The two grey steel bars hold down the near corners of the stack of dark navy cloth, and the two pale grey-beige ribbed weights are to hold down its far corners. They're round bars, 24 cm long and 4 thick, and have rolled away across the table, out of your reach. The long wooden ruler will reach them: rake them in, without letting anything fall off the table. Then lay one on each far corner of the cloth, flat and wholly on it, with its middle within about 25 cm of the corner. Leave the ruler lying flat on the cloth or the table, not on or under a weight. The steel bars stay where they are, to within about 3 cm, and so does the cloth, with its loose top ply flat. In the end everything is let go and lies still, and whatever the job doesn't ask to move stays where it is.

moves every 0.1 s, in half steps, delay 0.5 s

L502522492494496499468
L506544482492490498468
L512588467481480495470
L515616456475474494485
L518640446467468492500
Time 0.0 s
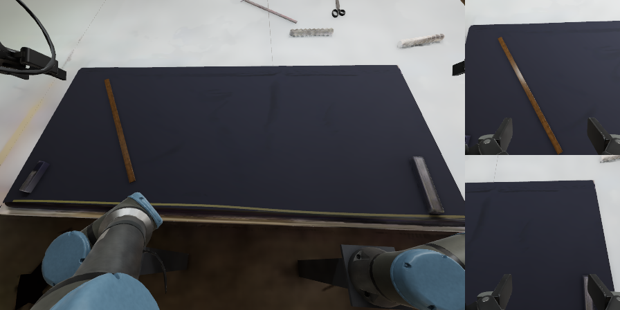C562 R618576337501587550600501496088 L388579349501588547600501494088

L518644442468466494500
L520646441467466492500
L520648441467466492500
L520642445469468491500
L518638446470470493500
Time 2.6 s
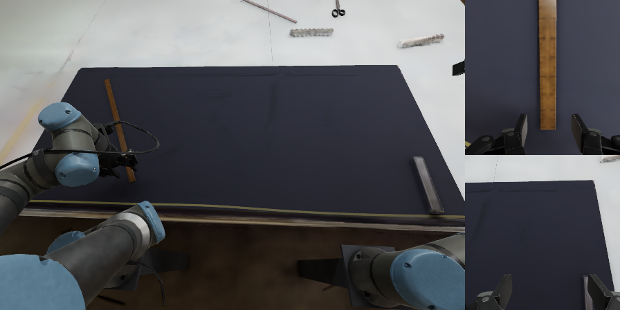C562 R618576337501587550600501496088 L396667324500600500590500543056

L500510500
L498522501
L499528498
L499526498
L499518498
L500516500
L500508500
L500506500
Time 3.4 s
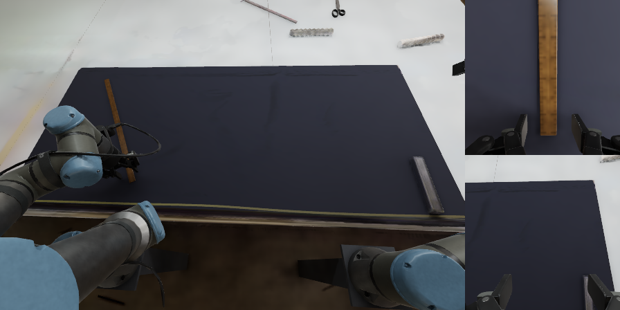C562 R618576337501587550600501496088 L396670324500600500590500543056

hold
hold
hold
L499500498500498500460
L499500498500498500460
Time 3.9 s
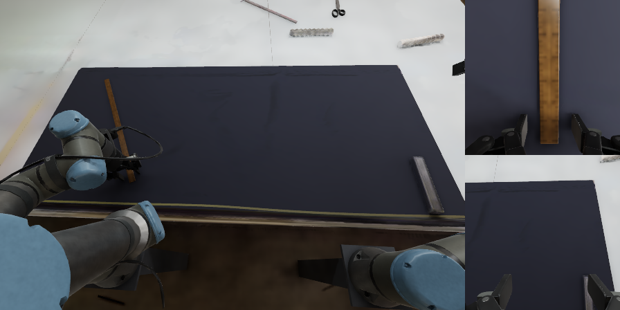C562 R618576337501587550600501496088 L396673324500600500590500543056

L500500500500500500460
L502500499500500500461
L501496497499500498476
L500500500500500500478
L500500500500500500478
L500500500500500500478
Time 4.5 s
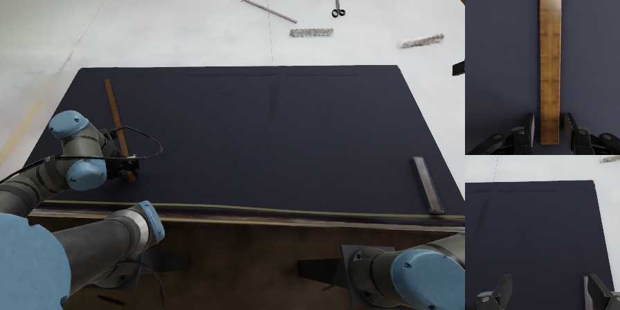C562 R618576337501587550600501496088 L395673324500600500590500544024

hold
hold
hold
hold
hold
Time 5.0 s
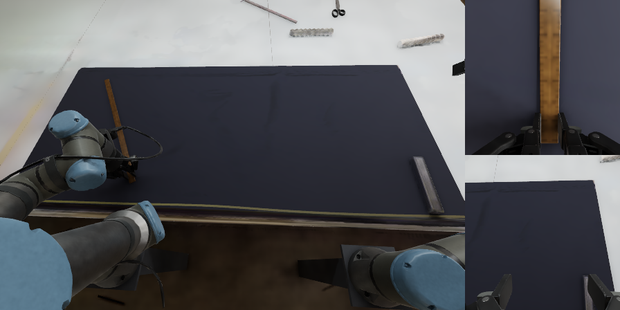C562 R618576337501587550600501496088 L396673324500600500590500544022

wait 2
R494510520504490502473 L500478500
R488520538508480505473 L500456500
R476544579514462510474 L500420504
R467556603517448513490 L500404507500502500490
R460570626521436515500 L511402540500520500490
R460572629524434516500 L521414572498536501490
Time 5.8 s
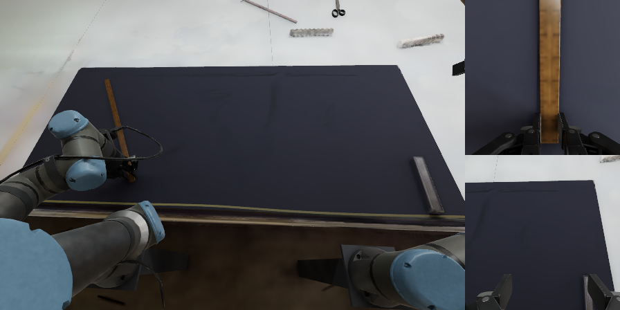C562 R617576337501587550600501496087 L396673324500600500590500544022

R459574631524434516500 L533448607498554501490
R459572631524434516500 L534472620497560499490
R459570631524432516500 L537490628497564499490
R459570631525432517500 L538488629496564500490
R459572631525432517500 L538490629497564502490
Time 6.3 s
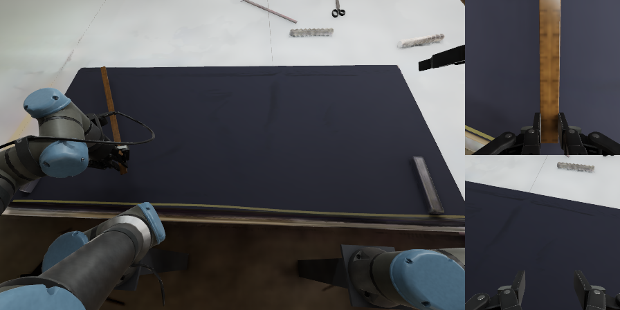C562 R610588361469577556592509538060 L398653330500600500594500534022

R458572630524434516500 L538492629498564501490
R452578612520444513500 L537492628497564499490
R446584595516454511500 L539490628497564499490
R438588564509472506500 L539490628497564499490
R437584546505484504500 L539490628500564500490
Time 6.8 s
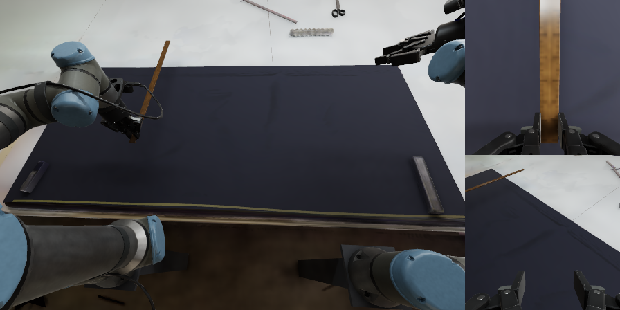C562 R601603388436562545562508578060 L405649355499600497600501490022

R445570525501494502500 L537492628499564498490
R456556516 L537492628499564498490
R476530508 L538492627501564497490
R489514502 L539492628501566497490
L539492628501566497490
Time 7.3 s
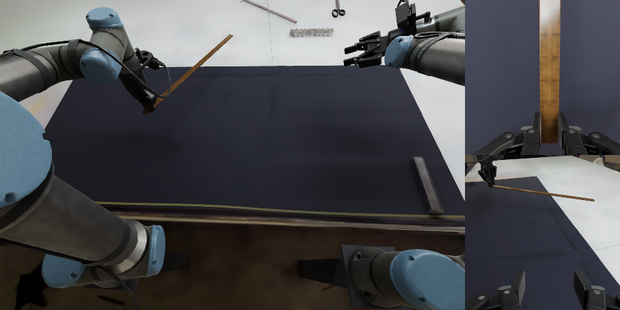C562 R587623411417551524528500596060 L415646388497600497579500438022

L539494628501564497490
L541494627501564494490
L538494627500564496490
L537492625500562496490
L537494621501560497490
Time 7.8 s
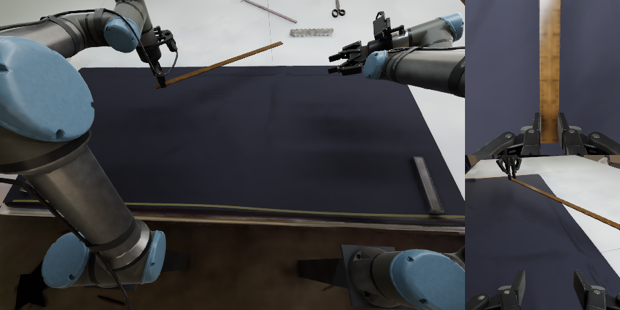C562 R582630413417550523527500596060 L423644414498600498542499409022

L530496594501546497490
L523498568501534497490
L509500530501516497490
L504502514500508500490
hold
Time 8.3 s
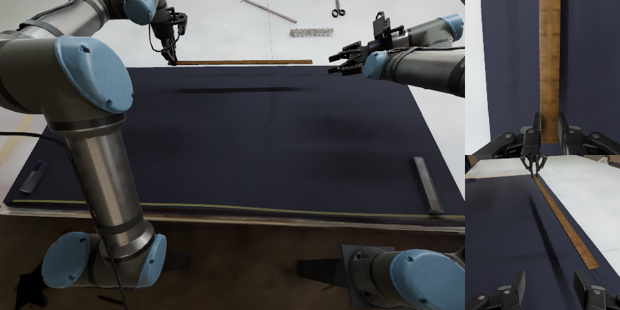C562 R582630413417550523527500596060 L432642443500600499492499400022

hold
hold
hold
R484514505
R468526508
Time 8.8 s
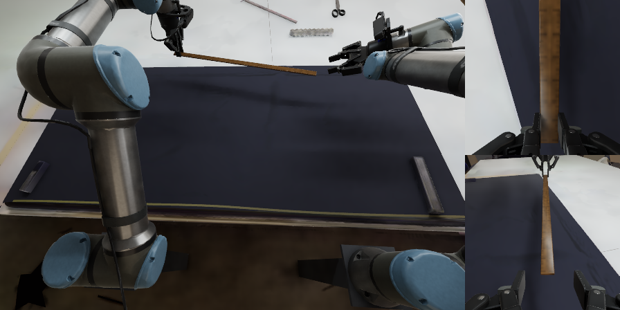C562 R582630413417550523527500596060 L435642454501600499473499404023

R447546514
R437554516
R437556516
R443552514
R460544511
R470538509
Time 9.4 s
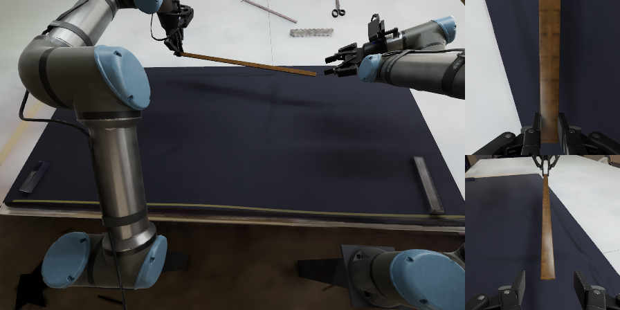C562 R578633414417550523527500596060 L435642454501600499473499404023

R488520503
R496510500
hold
hold
hold
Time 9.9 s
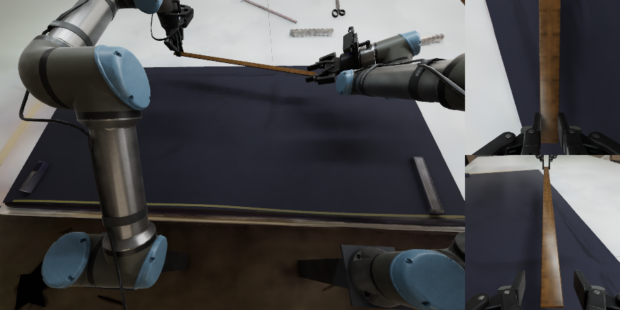C562 R566644417417550523527500596060 L435642454501600499473499404023

R501500502500502500460
R501500502500502500460
R500500500500500500460
R500502500500500500460
R500500500500500500473
R498498501500500500477
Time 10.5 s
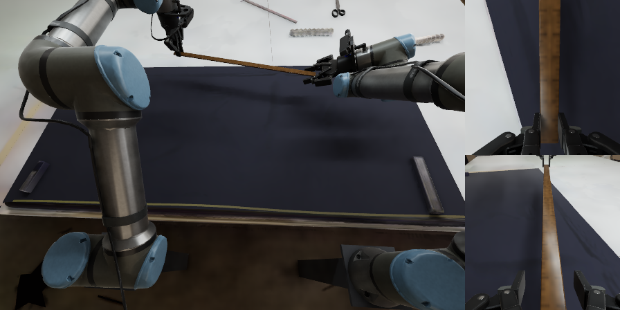C562 R565645417417550523527500596060 L435642454501600499473499404023

R500500500500500500477
R500500500500500500477
hold
hold
hold
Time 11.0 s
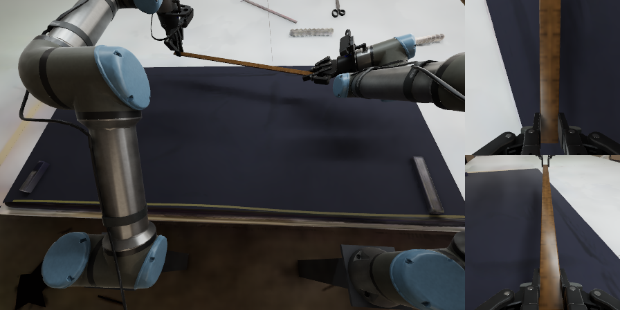C562 R565645417417550524527500596023 L435642455501600499473500404022

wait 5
L500500500500500500536
L500500500500500500536
L500476500500500500536
L500452500500500500526
R500498500 L489406490502492496514
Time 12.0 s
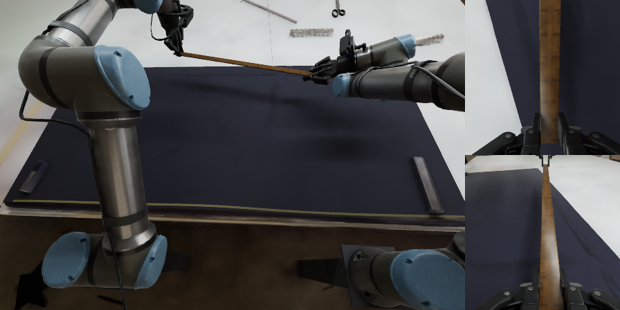C562 R565646417417550524527500596023 L435642455501600499473499404022

L478380480503486493500
R521500508502502499490 L440390448507462484500
R544502515503504498490 L410422424508444479500
R593502529509510495490 L391448403512430474500
R623506539509512492490 L393448404512430474500
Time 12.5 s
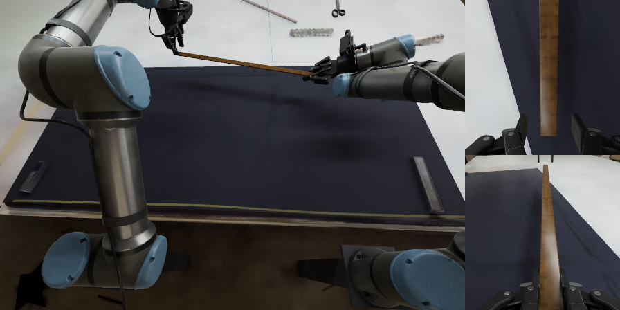C562 R565646417417550524527500596023 L435637454501600499473499404057

R649506547513516490490 L393448404512430474500
R653508549512516488490 L392448405509430473500
R657508549513516490490 L392450405510430475500
R655508550511516491490 L392450405510430475500
R656508547511516491490 L395452407510432475500
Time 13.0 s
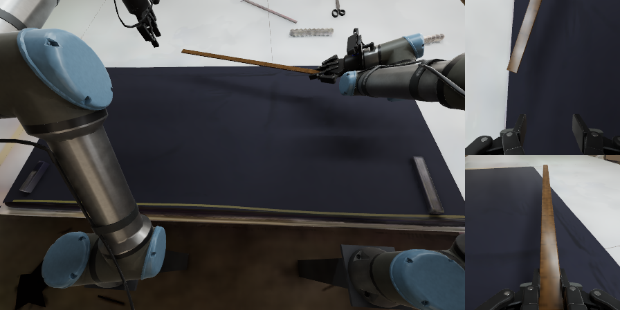C562 R575646420419551528531497595023 L419618440514599507510506401058

R656508547512516488490 L399454412510436475500
R656508547512516488490 L424466434509452480500
R657508549513516490490 L444474452506466487500
R656508547513516490490 L475488478503484493500
R657508549513516490490 L488492491502492499500
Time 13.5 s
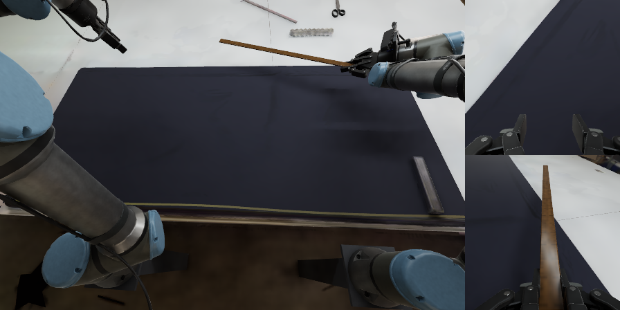C562 R610647431427554543542485590023 L395607417525593526562505422058

R656508547510516489490
R656510547511516491490
R656510547513516490490
R656510547513516490490
R658508546512516488490
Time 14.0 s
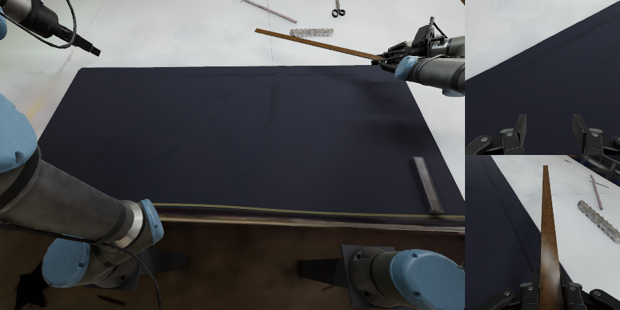C562 R646648442438555556551473582023 L381601405526588539583499444058

R658508546510516489490
R652508545511516491490
R645508544511516491490
R611508530509512492490
R579506522506508494490
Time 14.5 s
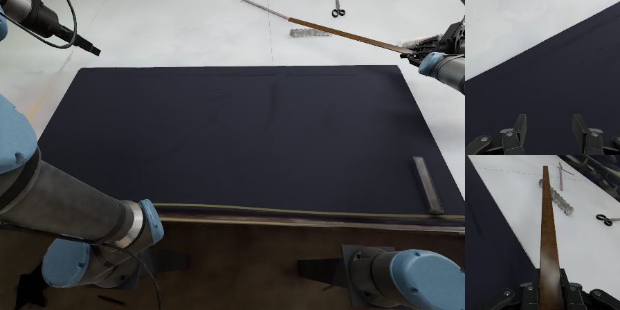C562 R684650455452553570558460571023 L381601406526588539583500445058

R537506507
R517504504
hold
hold
hold
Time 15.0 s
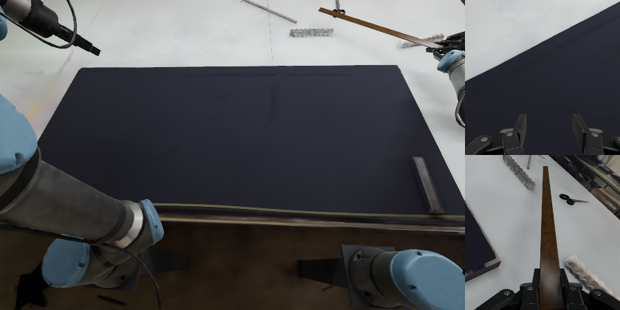C562 R712651463463551578562451562023 L381601406526588539583500445058

hold
R503518498
R503536498
R504558495499502498490
R503566493496502498490
R500570488
R496566486
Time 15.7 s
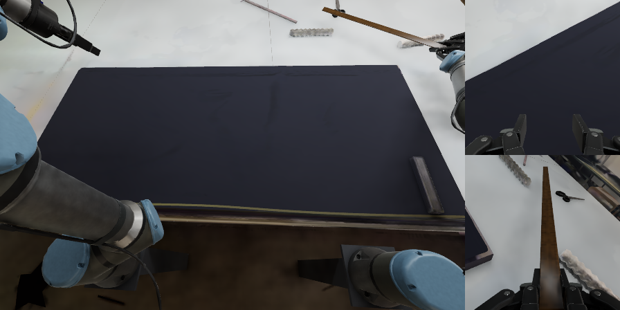C562 R715652464464550578562450561023 L381601406526588539583500445058

R480542475499498498490
R469520465
R463500459498498497490
R466494464498498497490
R468494468498496497490
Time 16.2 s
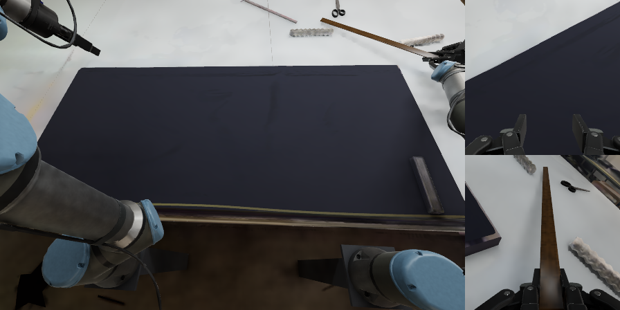C562 R715666462465552578562451561023 L381601406526588539583500445058

R468496468498494497490
R465496463
R462494458
R450494446500502500490
R440494441500506500490
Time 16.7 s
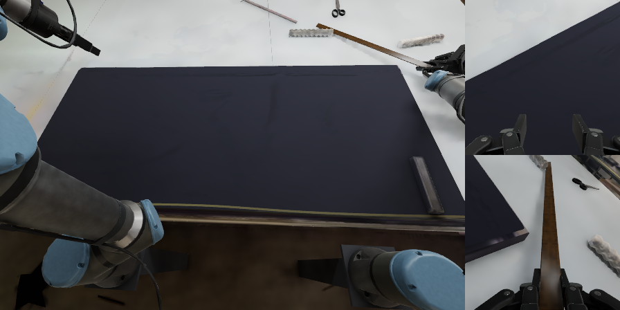C562 R709669454465554577561451562024 L381601406526588539583500445058

R442494449500508500490
R454494460500508500490
R477494481
R489494493
R499496503
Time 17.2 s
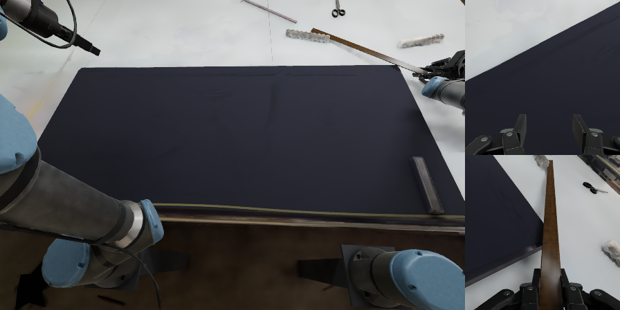C562 R700669443465555576559451564024 L381601406526588539583500445058

hold
hold
hold
hold
R483490487499502498490
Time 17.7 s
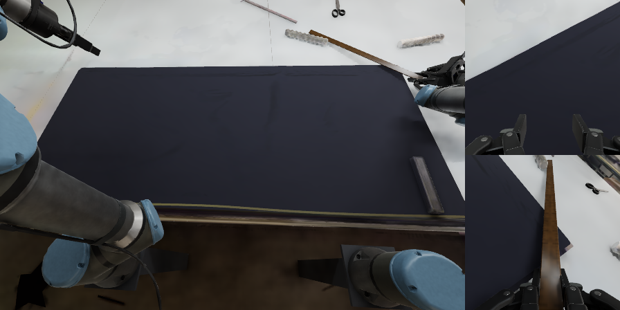C562 R693669437468555577562451561024 L381601406526588539583500445058

R466484472498504497490
R435472444495510496490
R416466425492516495490
R394470415493522497490
R386484418496524498490
R380494419499526498490
R380494417499526498490
R377492423499526498490
R374492430500526500490
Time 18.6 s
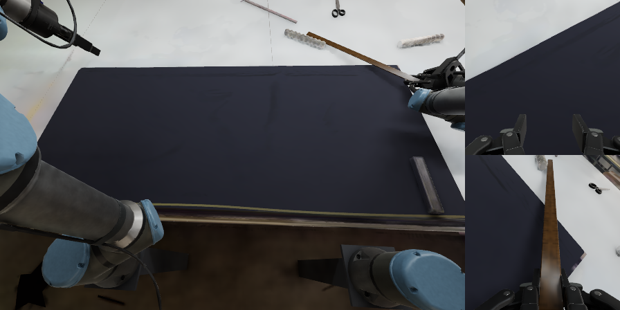C562 R681664426475559577565451558024 L381601406526588539583500445058

R370492435500526500490
R370492435500526500490
R369492440497526499490
R366492447497526499490
R364492455498526501490
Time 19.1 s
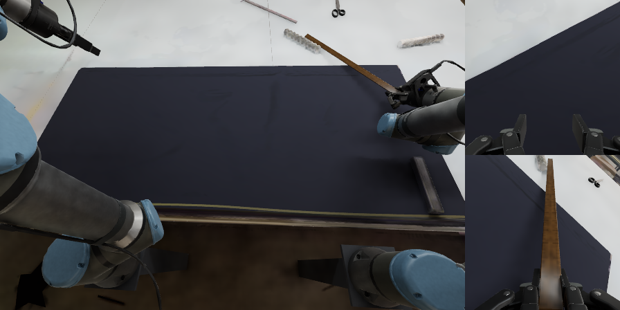C562 R653661408492560580575451545024 L381601406526588539583500445058

R362494459500526500490
R359494462500526500490
R359496465499526498490
R358496475500526500490
R357498482500526500490
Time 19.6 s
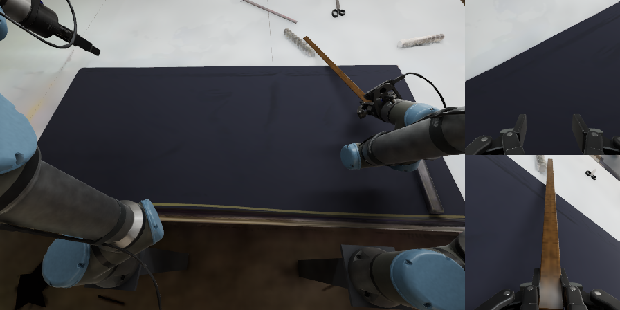C562 R619659394510561579583451527024 L381601406526588539583500445058

R356498488500526500490
R356498488500526500490
R363500491500522500490
R366500493501518502490
R409500505500506500490
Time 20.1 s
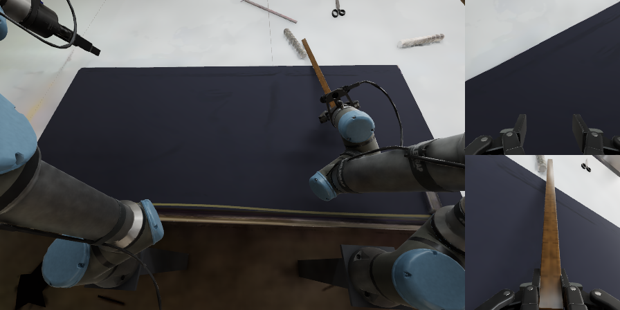C562 R587659387527561574587451509024 L381601406526588539583500445058

R443500514500498500490
R489502528499486498490
R503502536500482500490
R519502535500478500490
R520504532500478500490
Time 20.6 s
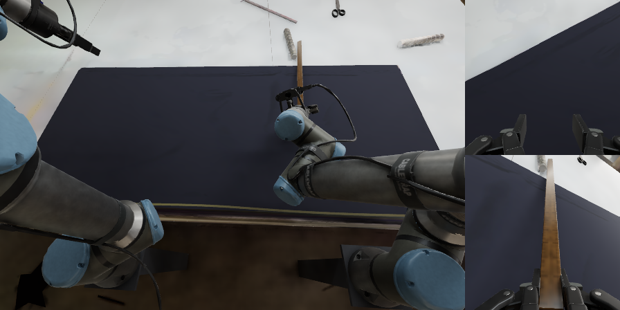C562 R559658385538561569587451496024 L381601406526588539583500445058

R521504527500476500490
R522504524499476498490
R522504524499476498490
R521504527499476498490
R504504526500478500490
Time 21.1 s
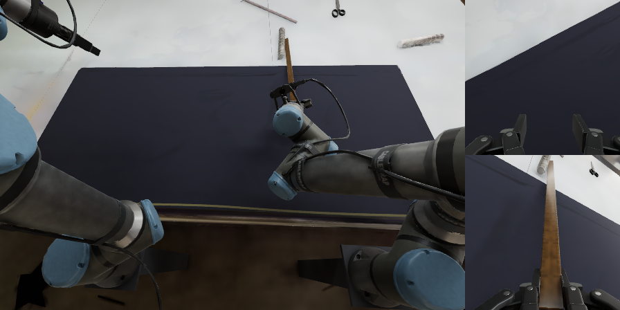C562 R556658392529561574587452506024 L381601406526588539583500445058

R488504522500482500490
R460504515500490500490
R447504509
R426502499
R419502491499498498490
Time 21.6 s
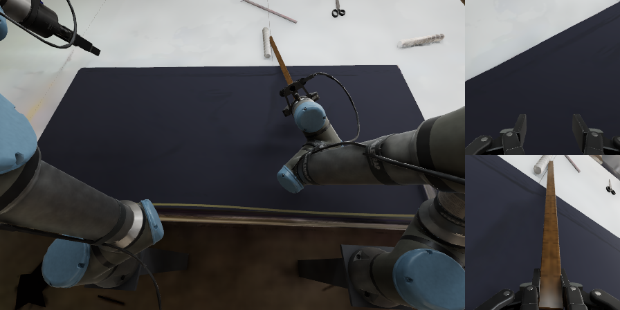C562 R560658398513561578584451524024 L381601406526588539583500445058

R412502484
R414504483
R413504481
R415504480
R414502478
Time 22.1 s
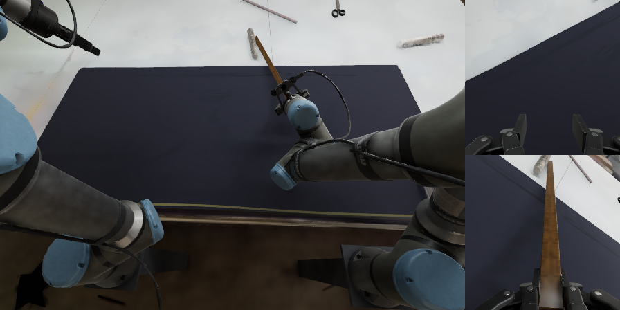C562 R547658400510561579583451527024 L381601406526588539583500445058

R414502478
R414502478
R415502477
R415496477497500499490
R416492479
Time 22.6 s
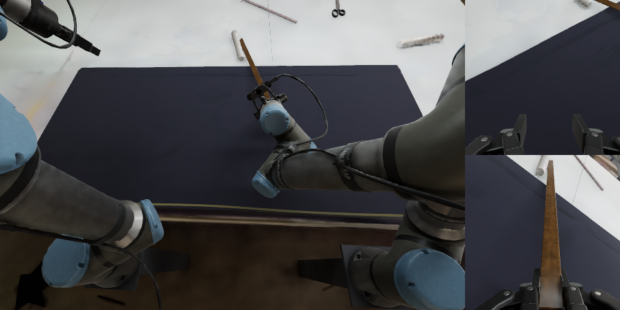C562 R529658396509561579582451528024 L381601406526588539583500445058

R417494481
R419498479
R433502483
R447502483
R473502491
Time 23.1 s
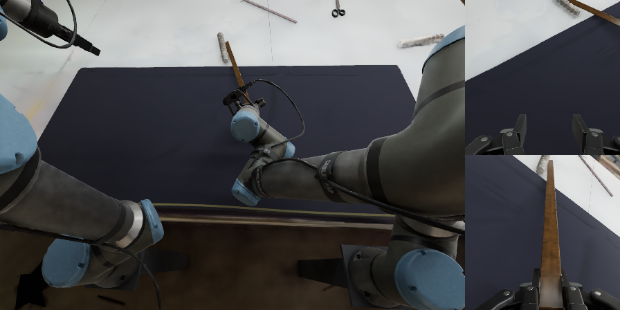C562 R509658391510562578582451529024 L381601406526588539583500445058

R489502497
R501504502
R501504502
hold
hold
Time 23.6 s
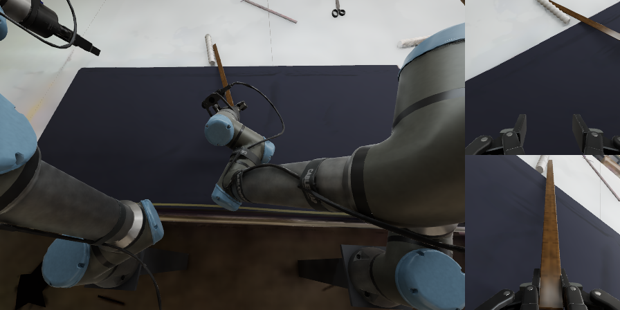C562 R493657387509562578582451529024 L381601406526588539583500445058

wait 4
R504496502498496501490
R507492503497492499490
R507490503497488499490
R502490503497488499490
R493492500498492501490
R485494498
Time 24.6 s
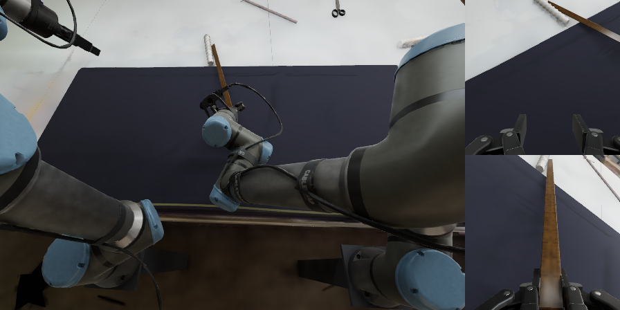C562 R493657387509562578582451529024 L381601406526588539583500445058

R485496495
R492498498
R502478499503502501490
R506456501506504501490
R521426515513510506490
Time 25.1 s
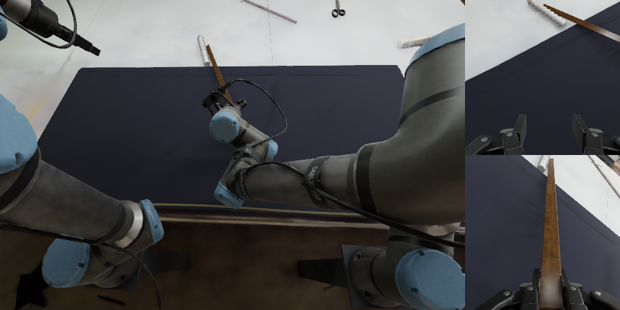C562 R493656388504563577580452536024 L381601406526588539583500445058

R531414528517514513490
R570442560515528521490
R602478585511538529490
R624504602507544531490
R621506601507544531490
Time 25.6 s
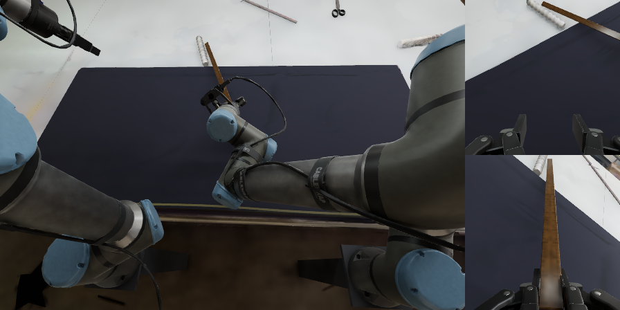C562 R493651388505562578581451533024 L381601406526588539583500445058

R620506600507544531490
R621506601507546531490
R621508601509546530490
R621510601509544530490
R621510601512544528490
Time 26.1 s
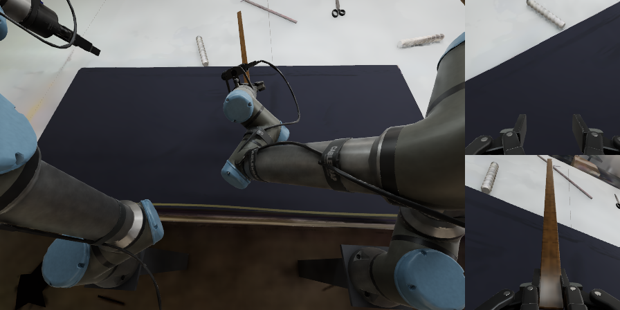C562 R512643404515556582594465506024 L381601406526588539583500445058

R621508601513544529490
R620510602514544527490
R621510601517544527490
R621512601517544524490
R622510598519544523490
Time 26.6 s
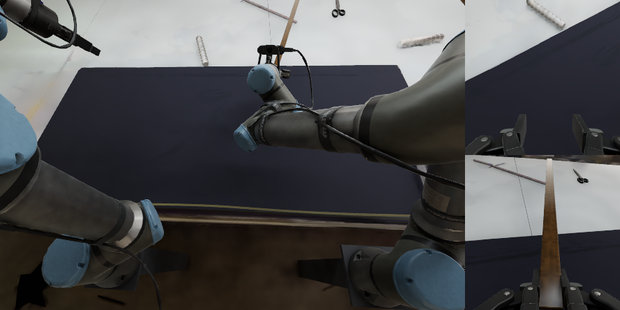C562 R540645427530556577595489470024 L381601406526588539583500445058

R622512598521544522490
R620512600521544522490
R623514600523544521490
R622512598523544521490
R617514594523542521490
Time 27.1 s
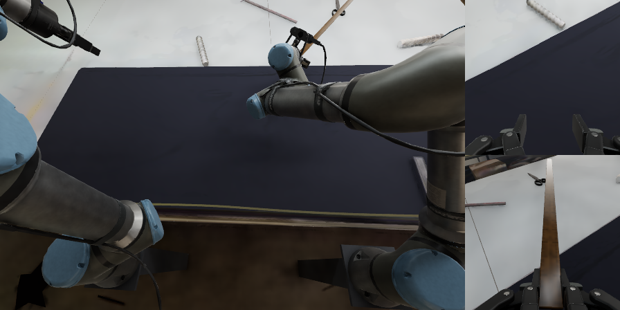C562 R568647451545554571578514440024 L381601406526588539583500445058

R611512591520542521490
R584510568516532514490
R561506549511522510490
R528504523505510504490
R512502509
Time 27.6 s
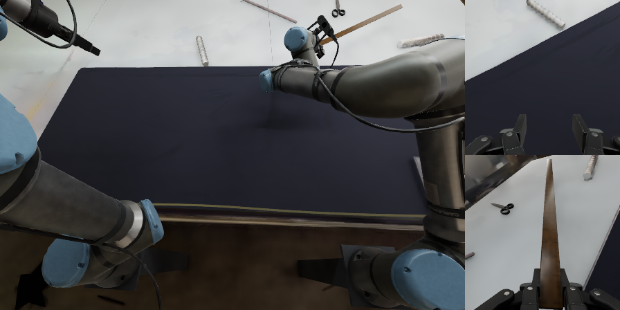C562 R596650474559552562549538422024 L381601406526588539583500445058

hold
hold
hold
hold
hold
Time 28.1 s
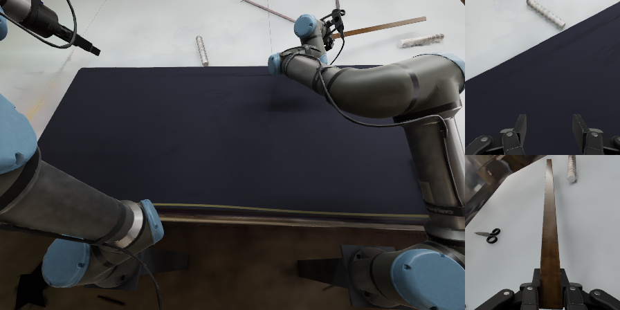C562 R611651486565552555529550418024 L381601406526588539583500445058

hold
R500518500
R500538500
R502562499499500503490
R502574496
R502572503498504504490
R504566510499508503490
R503540524499516503490
